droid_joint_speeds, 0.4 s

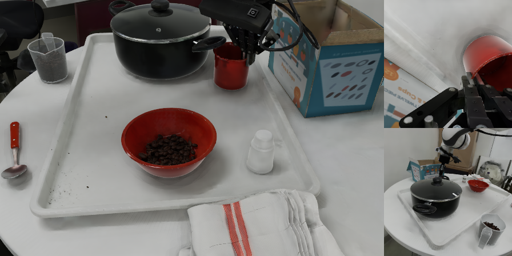R joints -20 79 41 -50 -35 122 -40, 797 28 73, 5 17 -98, -75 66 7, 5. Camera 621 -675 442, 6 78 -62, 100 -7 0

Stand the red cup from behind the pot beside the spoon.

[-0.18, -0.10, 0.01, -0.18, -0.01, 0.03, -0.06, 0.99]
